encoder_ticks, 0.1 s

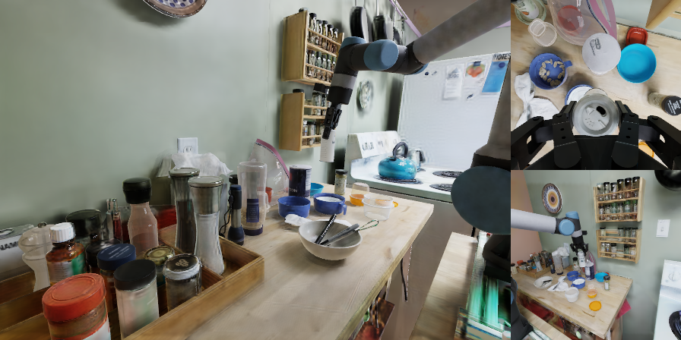R joints -207 -93 109 -115 -82 -42, 512 -74 265, 20 6 -98, 26 -97 0, 46. Camera 98 730 304, 67 -71 -19, -72 -69 1
-309,992,3293,738,1115,1573,46

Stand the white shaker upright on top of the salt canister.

-269,1073,3213,729,1109,1613,6
